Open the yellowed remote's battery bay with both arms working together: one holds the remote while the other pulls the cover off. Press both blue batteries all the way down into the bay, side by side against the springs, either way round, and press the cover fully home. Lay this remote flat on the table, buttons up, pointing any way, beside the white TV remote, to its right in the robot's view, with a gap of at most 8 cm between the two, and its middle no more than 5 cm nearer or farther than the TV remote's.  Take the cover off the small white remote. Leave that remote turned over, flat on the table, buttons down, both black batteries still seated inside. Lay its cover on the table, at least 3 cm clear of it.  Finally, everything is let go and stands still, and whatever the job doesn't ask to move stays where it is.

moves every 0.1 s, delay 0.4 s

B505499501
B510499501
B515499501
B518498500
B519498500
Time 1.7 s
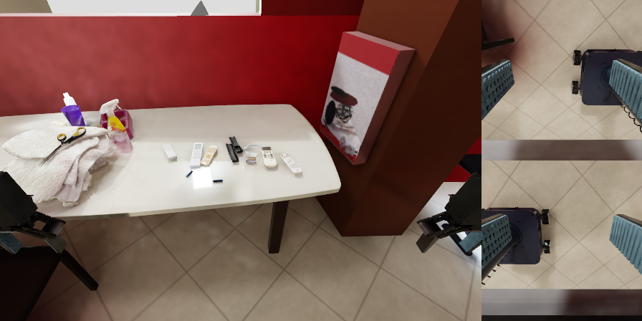C540 R613621316499600499600501501086 L397620314501600499600499502085 E500539

B519497500
B519497500
B519497500
B519497500
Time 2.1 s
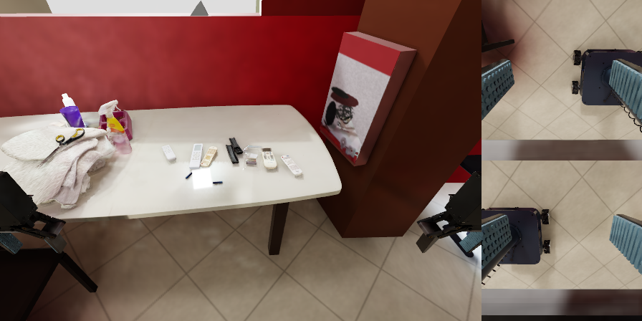C540 R610616319499600499600501501086 L395615318501600499600499502085 E500539

B519498500
B519498500
B519498500
B519497500
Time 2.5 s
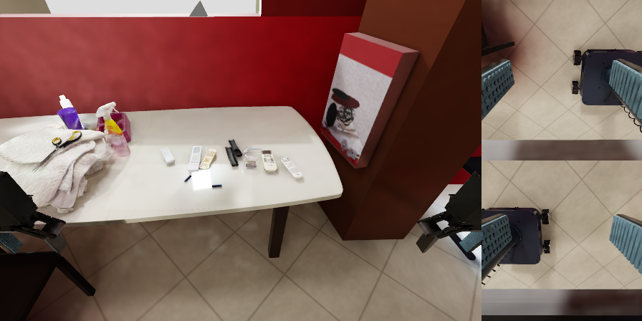C540 R610619319499600499600501500086 L394618320501600499600499501085 E500539

B519497500
B519497500
B519497500
B519497500
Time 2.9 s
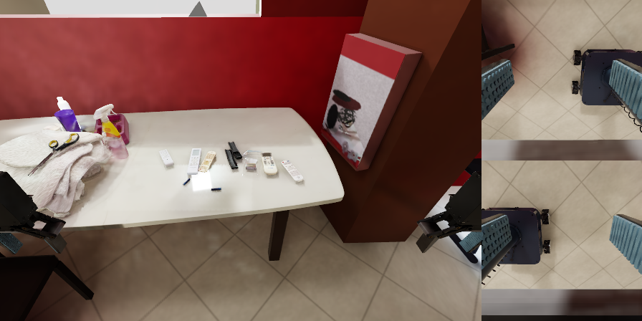C540 R603617320499600499600501501086 L387616318501600499600499502085 E500539

B519497500
B519498500
B519498500
B519498500
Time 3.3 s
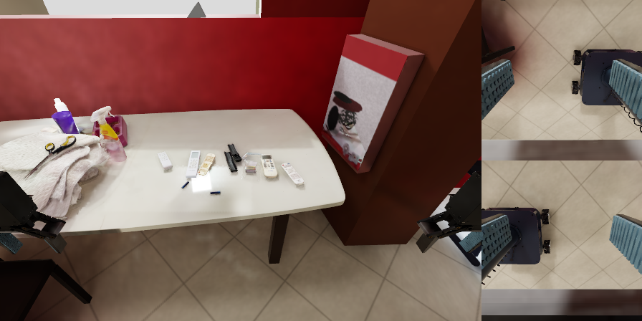C540 R609619317499600499600501500086 L393618316501600499600499501085 E500539

B519497500
B519497500
B519497500
B519497500
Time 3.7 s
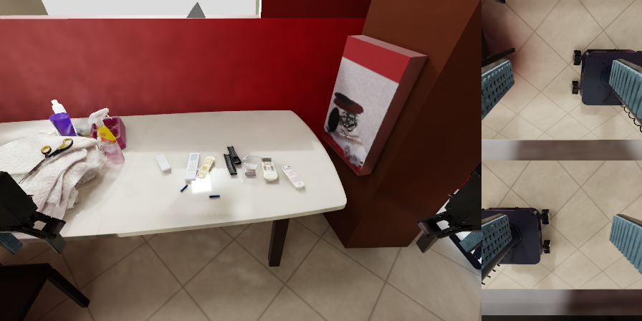C539 R607618316499600499600501499086 L392617319501600499600499500085 E500539

B519498500
B519498500
B519498500
B519497500
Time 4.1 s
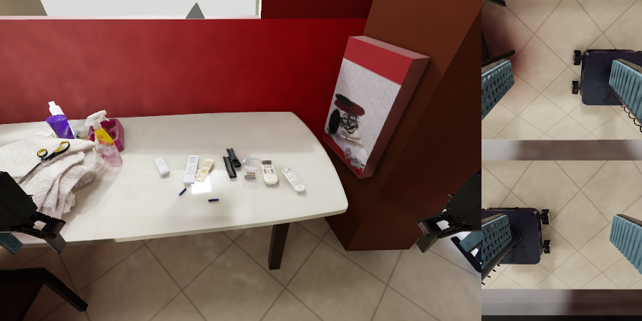C539 R609621314499600499600501499086 L393620317501600499600499500085 E500539

B519497500
B519497500
B519497500
B520497500
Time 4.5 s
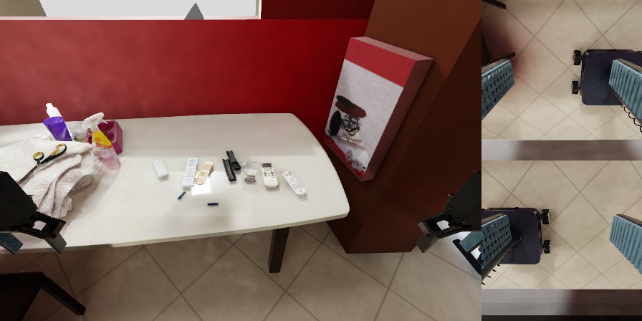C540 R609619315499600499600501500086 L393618316501600499600499501085 E500539

B520497500
B520498500
B519498500
B519498500
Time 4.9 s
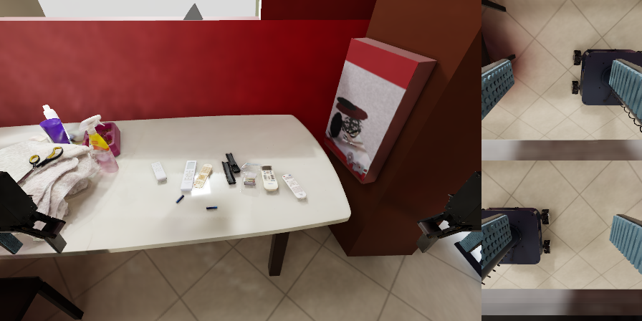C540 R609614314499600499600501501086 L393613313501600499600499502085 E500539

B519497500
B519497500
B519497500
B519497500
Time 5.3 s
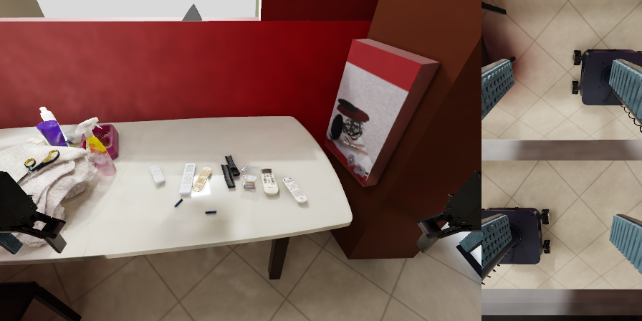C540 R608614316499600499600501501086 L393613315501600499600499502085 E500539

B519498500
B519498500
B519498500
B519497500
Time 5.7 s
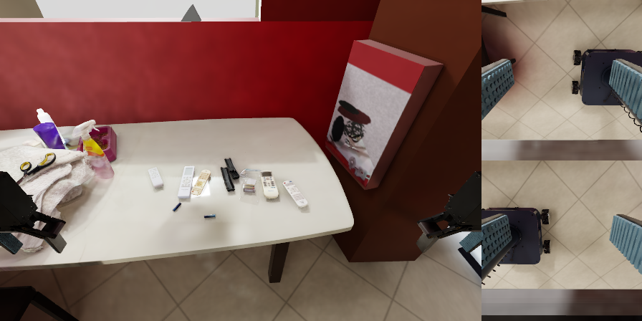C539 R614619316499600499600501500086 L398618316501600499600499501085 E500539

B519497500
B519497500
B519497500
B519497500
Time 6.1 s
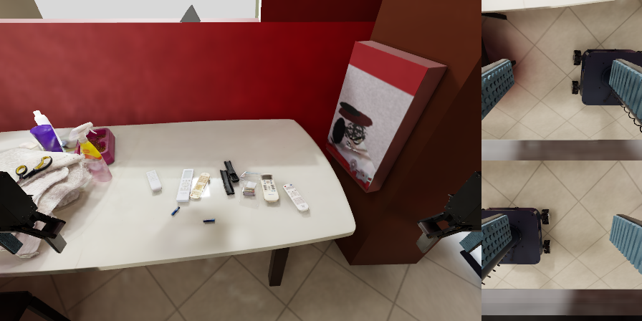C539 R607617317499600499600501501086 L391616316501600499600499502085 E500539

B519497500
B519498500
B519498500
B519498500
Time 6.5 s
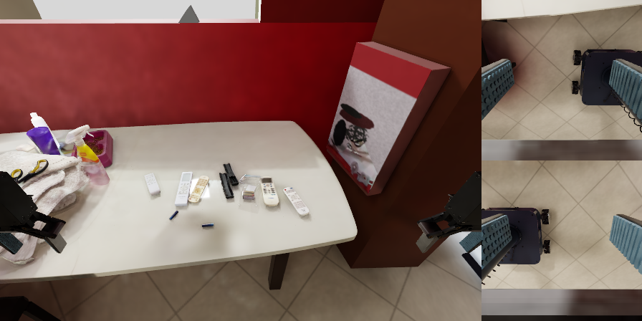C540 R608619319499600499600501501086 L393618318501600499600499502085 E500539

B519497500
B519497500
B519497500
B519497500
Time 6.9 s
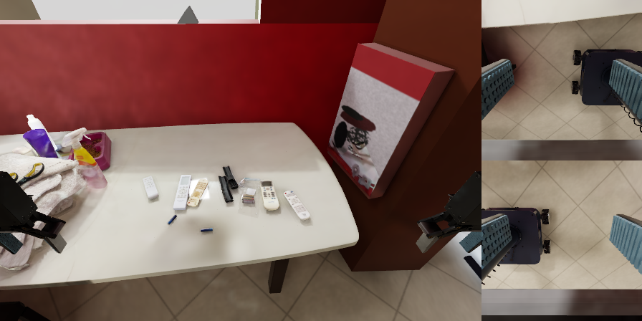C539 R610617318499600499600501500086 L394616318501600499600499501085 E500539

B519498500
B519498500
B519498500
B519497500
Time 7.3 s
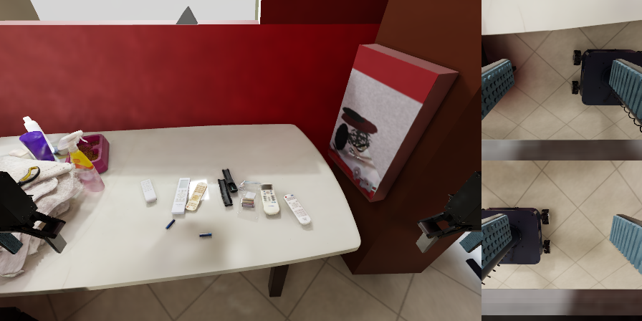C539 R610618318499600499600501501086 L394617315501600499600499503085 E500539

B519497500
B519497500
B519497500
B519497500
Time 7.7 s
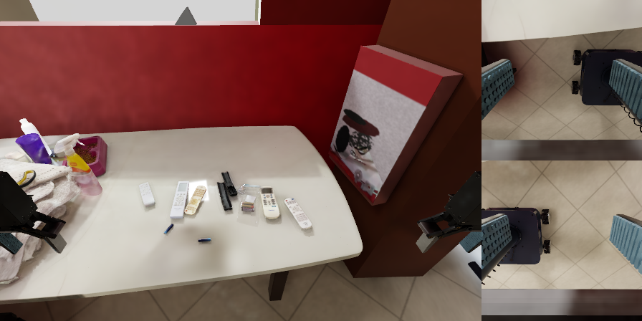C540 R608619315499600499600501500086 L392618316501600499600499501085 E500539

B519497500
B519498500
B519498500
B519498500
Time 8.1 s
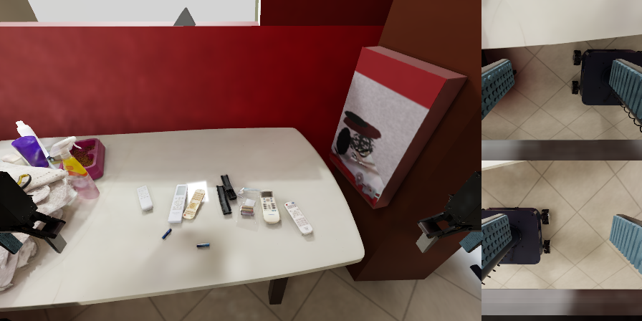C539 R607618317499600499600501500086 L391617318501600499600499501085 E500539

B520497500
B520497500
B520497500
B519497500
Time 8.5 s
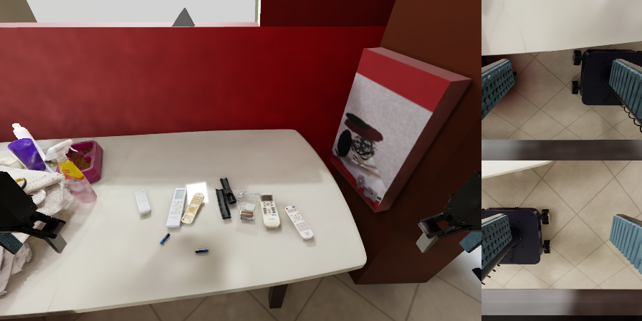C540 R609620314499600499600501501086 L393619312501600499600499502085 E500539

B519497500
B519498500
B519498500
B519498500
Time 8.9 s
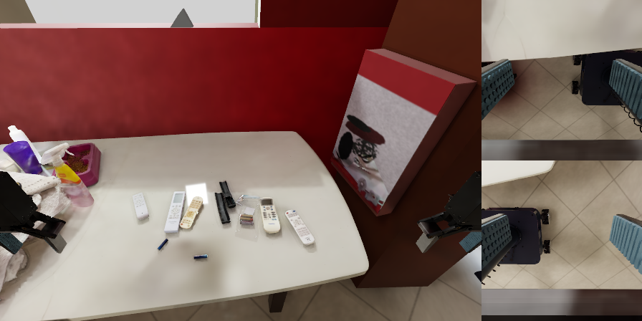C539 R610618316499600499600501500086 L394617315501600499600499502085 E500539

B519497500
B519497500
B519497500
B519497500
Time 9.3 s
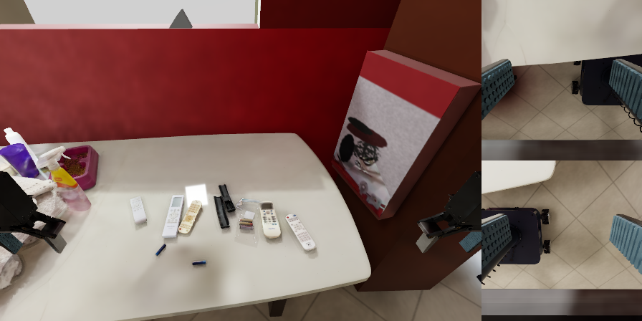C539 R606619316499600499600501500086 L390618316501600499600499501085 E500539

B519498500
B519498500
B519498500
B519497500
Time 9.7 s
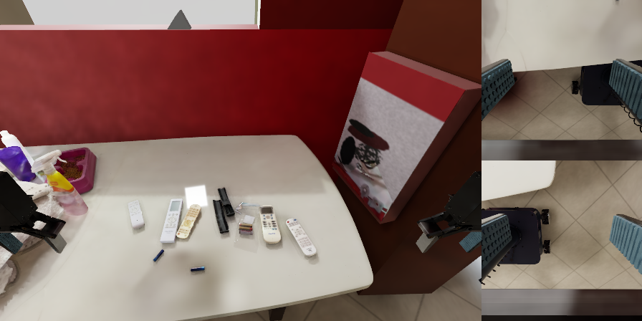C539 R609619317499600499600501501086 L393618315501600499600499502085 E500539

B519497500
B519497500
B519497500
B519497500
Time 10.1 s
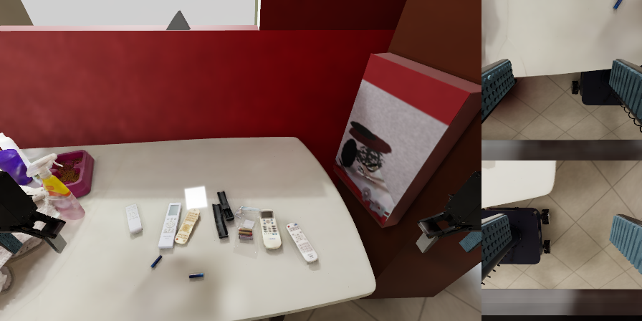C539 R610618318499600499600501501086 L394617316501600499600499502085 E500539

B519497500
B519498500
B519498500
B514498500
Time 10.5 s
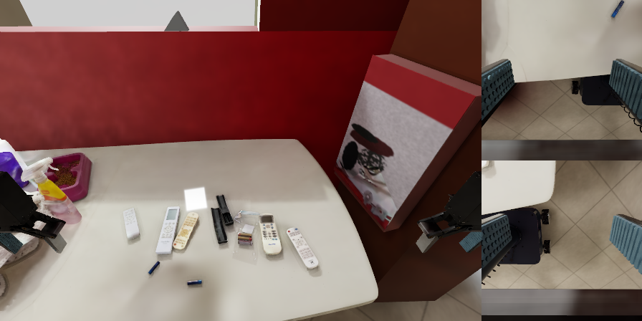C539 R608617316499600499600501500086 L392616315501600499600499501085 E500539

B509498500
B505499500
hold
hold
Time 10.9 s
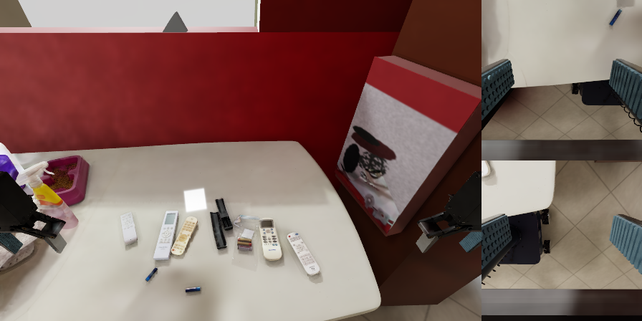C539 R607616316499600499600501500086 L392615315501600499600499502085 E500539

hold
hold
L509506509500487500470
L519511517500474500470
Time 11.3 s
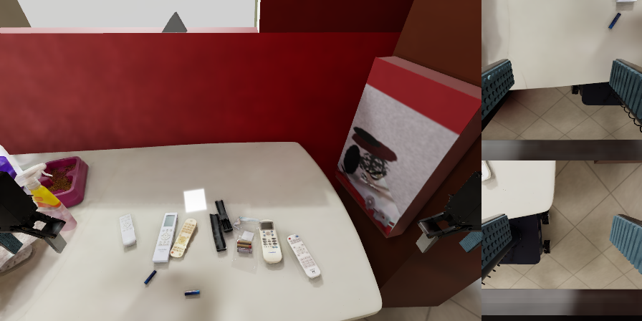C539 R609617314499600499600501500086 L393616315501600499600499501085 E500539

L528516524500465500477
L533520528500458500500
L535521530500457500507
L535521530500457501500
L535521530499457501500
L535521530499457500500
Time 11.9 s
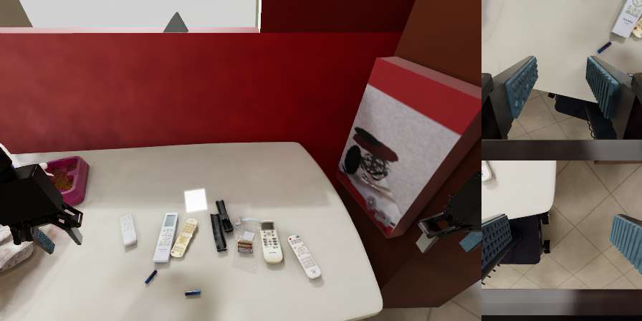C539 R609617314499600499600501500086 L404622325501600500586499552051 E500539

L535521530500456500500
L535521529500457500500
L536521529500457500500
L536521530500456500500
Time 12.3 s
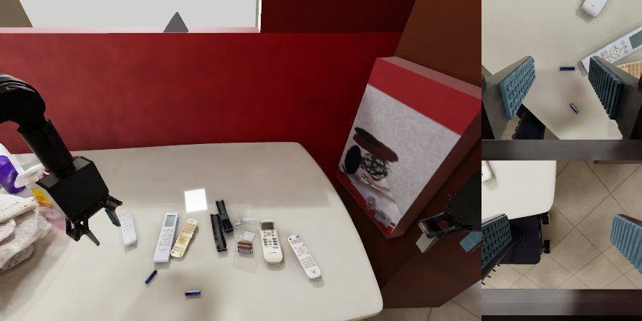C539 R609617314499600499600501500086 L418630338501600500533500594052 E500539

L536521530500456500500
L536521529500457500500
L536521529499457500500
L536521530499456500500
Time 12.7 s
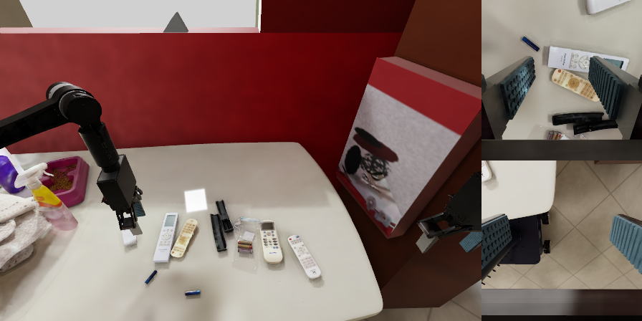C539 R609617314499600499600501500086 L433639351501600501466500594052 E500539

L530521524500464500500
L524521519500472500500
L514522510500485500500
L506522503500496500500
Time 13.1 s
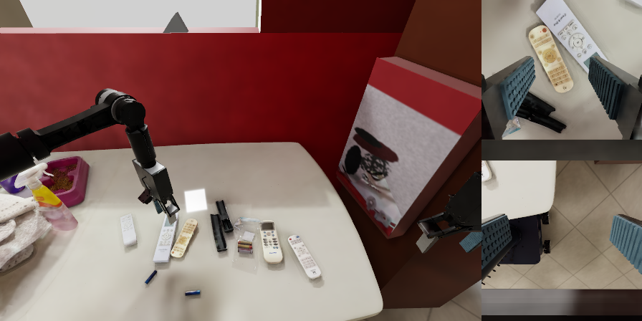C539 R609617314499600499600501500086 L447648364501600500414500551052 E500539

L501513500
L500503500
hold
hold
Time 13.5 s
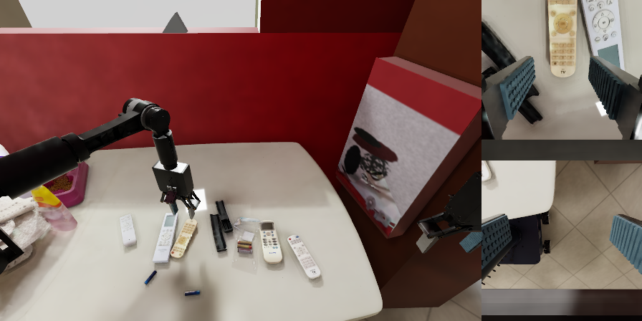C539 R609617314499600499600501499086 L453657369501600500404500528052 E500539

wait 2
L499525499
L497550499
L498549498
L500537499
L500523499
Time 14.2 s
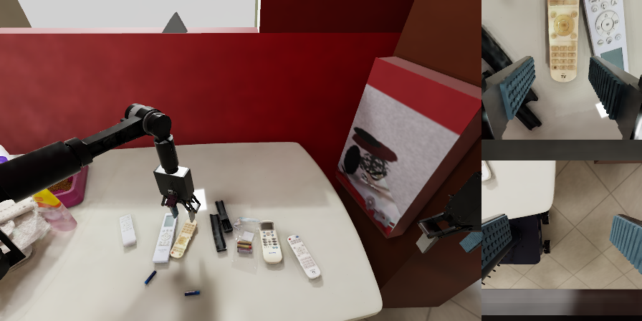C539 R609617314499600499600501500086 L453661369501600501404500527052 E500539

L500513499
L500506500
L500503500
L500501500500499500460
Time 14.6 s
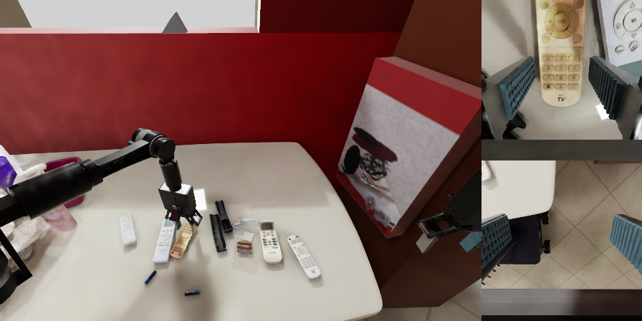C539 R609617314499600499600501500086 L453678368501600500404501527052 E500539

L500500500500499500460
L500500500500500500460
L500500500500500500460
L500500500500500500460
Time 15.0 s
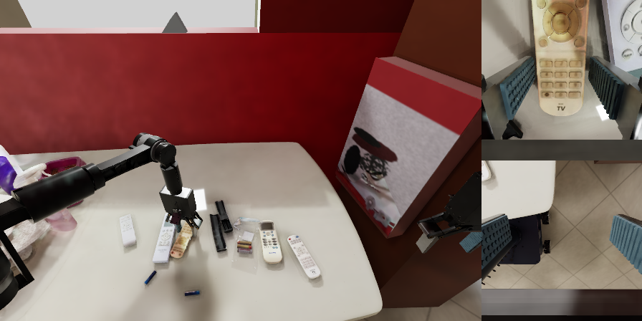C539 R609617314499600499600501500086 L453679368501600500404500527043 E500539

hold
hold
hold
hold
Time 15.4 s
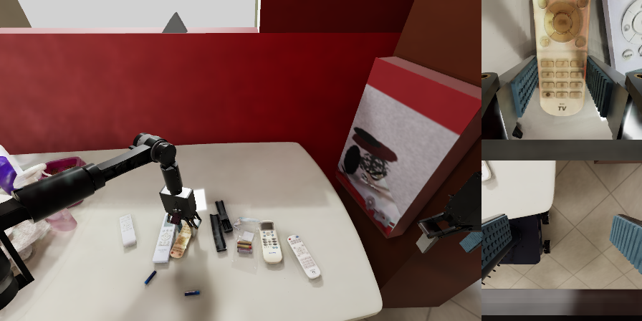C539 R609617314499600499600501500086 L453679368501600500404500526043 E500539

R483496503498508506476 L500483500500501499490
R466493506496517513476 L500465500500502497490
R450490509494523519482 L507452495502507489490
R441488511492527522500 L514446488503511482490
R437487512490528523506 L518445483504515475490
R437487512489528523500 L524447479505517470490
R438487512486526523500 L524448478507516469490
R439486511484525523500 L524447478509515470490
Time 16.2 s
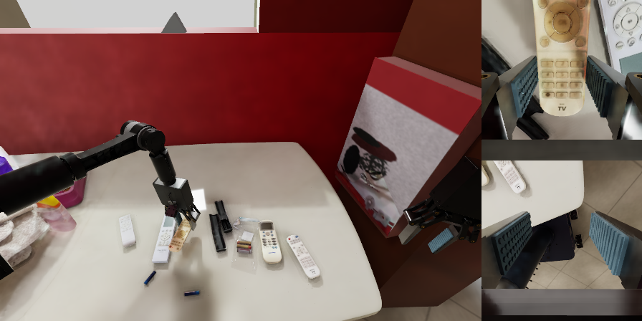C539 R590613318473596496591524465059 L456661365515599501408514536043 E500539

R439487511482524523500 L524448478511514470490
R439487511481523523500 L524450478512513469490
R438487510478521523500 L523455479513510469490
R438487508477520523500 L522459481514508470490
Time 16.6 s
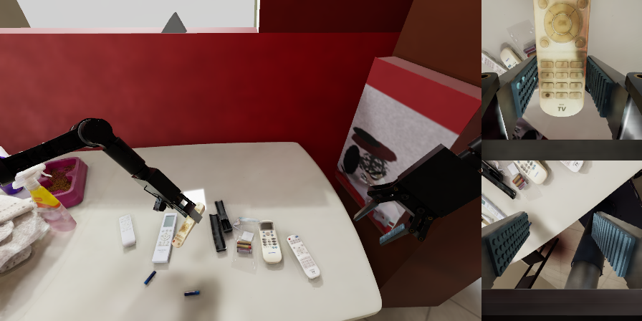C539 R563607324441581496557538427059 L468638356557582501435544562043 E500539

R443490504477516522500 L520463482516507470490
R448492501478513520500 L519465482516506470490
R461495500482509515500 L519467482516503470490
R473497499488506511500 L520467481517502469490
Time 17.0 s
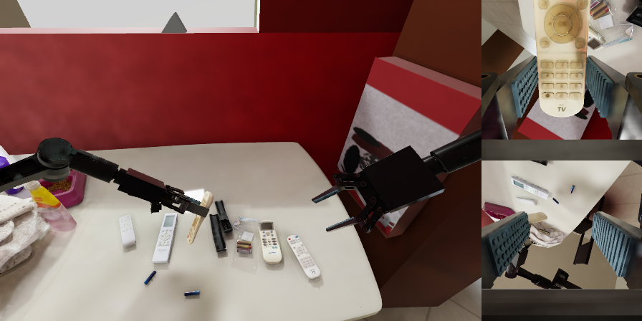C539 R537601329416555499517525405059 L478619347588548502471549582043 E500539

R487499499494503505500 L520467481516500469490
R497500499 L520467481516499469490
L518470483515498472490
L517472485514497475490
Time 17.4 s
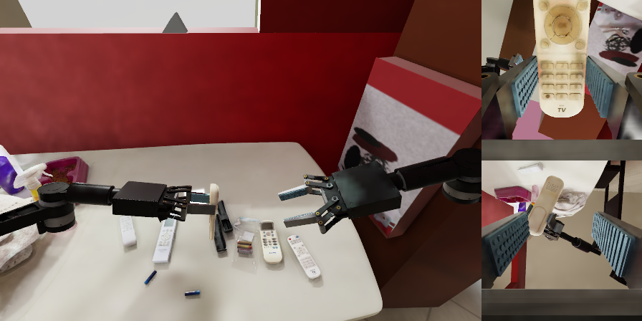C539 R520598330406534501499502400059 L487604339600505502496530595043 E500539

L513479488510498481490
L509485491506499487490
L505493496503500494490
L502498499
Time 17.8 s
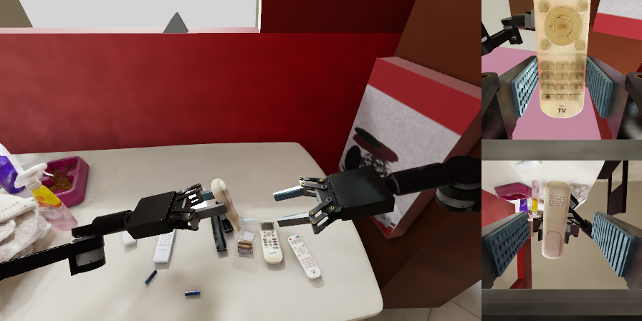C539 R519598329406533501499500400059 L494591332593464501501505600043 E500539

hold
hold
hold
R482506501
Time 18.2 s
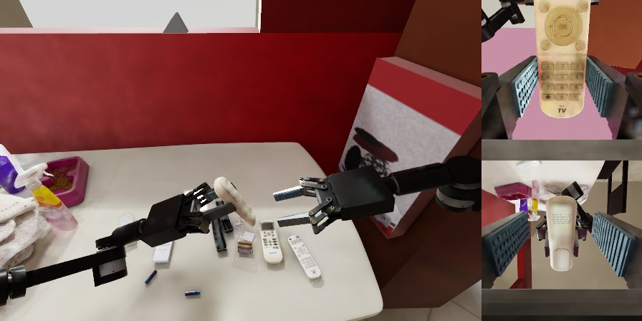C539 R519598329406533501499500400059 L497587329589453499501500600043 E500539

R464512501501499501500
R465511499
R474509499
R483506499
R489504499
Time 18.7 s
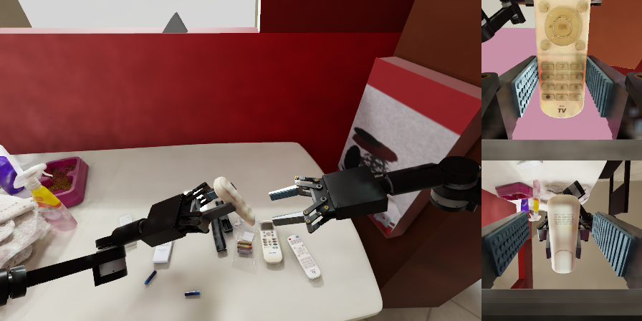C539 R512600330405532501499500400059 L497587329588453499501500600043 E500539

R494502500
R497501500
R499500500500500499460
R500500500500500499460
